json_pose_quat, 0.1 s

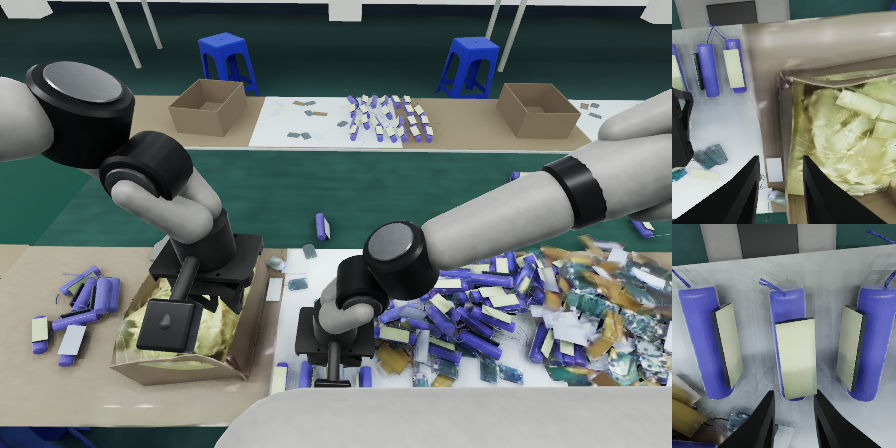R 267 57 24, -4 0 -100, 5 100 0, 25. L 280 192 163, -9 1 -100, 8 100 0, 27. Base. Camera 64 59 526, 70 -1 -72, -1 -100 0
{"right": {"position": [0.267, 0.057, 0.024], "rotation": [0.019, -0.025, -1.000, -0.001], "gripper": 0.025}, "left": {"position": [0.280, 0.192, 0.163], "rotation": [0.043, -0.042, -0.998, -0.003], "gripper": 0.027}, "base": [0.000, 0.000, 0.000]}

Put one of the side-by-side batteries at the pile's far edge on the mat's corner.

{"right": {"position": [0.266, 0.060, 0.053], "rotation": [0.020, -0.022, -1.000, -0.010], "gripper": 0.024}, "left": {"rotation": [0.043, -0.042, -0.998, -0.002], "gripper": 0.028}}
